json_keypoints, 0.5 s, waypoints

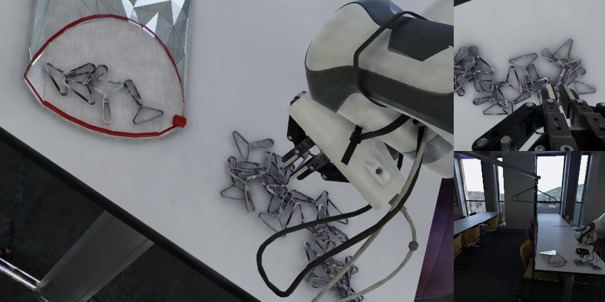R 581 -301 89, 0 0 -100, 83 56 0, 13. Camera 302 210 696, 38 -52 -76, -22 -85 47
{"arm": {"points": [581.8, -300.4, 208.9, 567.8, -309.6, 88.9, 595.0, -291.4, 88.8]}}

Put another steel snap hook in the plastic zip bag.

{"arm": {"points": [650.8, -141.0, 187.0, 654.6, -151.7, 67.1, 663.4, -133.7, 67.4]}}
